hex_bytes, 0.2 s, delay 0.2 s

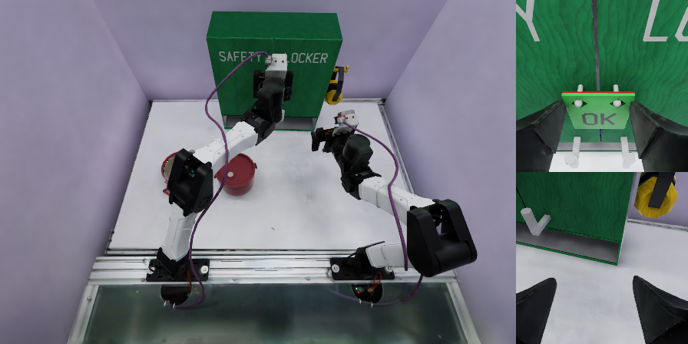R 230 653 533, -22 9 97, 97 -1 22, 81. L 46 550 663, 4 1 100, 100 1 -4, 68. Camera 850, 0 87 49, 100 0 0

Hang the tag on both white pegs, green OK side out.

8008008008008008000187F6802823800800800ABE
